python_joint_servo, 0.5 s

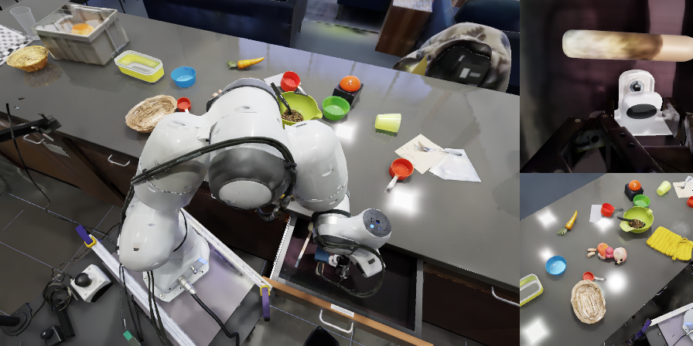R joints -47 29 -5 -132 8 161 13, 312 -414 -97, 0 -1 -100, 95 31 0, 51. Camera -36 -342 796, 43 35 -83, 63 -78 0
arm.servo_j([-0.816, 0.505, -0.086, -2.301, 0.137, 2.805, 0.227])
arm.gripper.move(0.051)

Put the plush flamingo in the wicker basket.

arm.servo_j([-0.781, 0.286, -0.132, -2.346, 0.087, 2.630, 0.267])
arm.gripper.move(0.052)
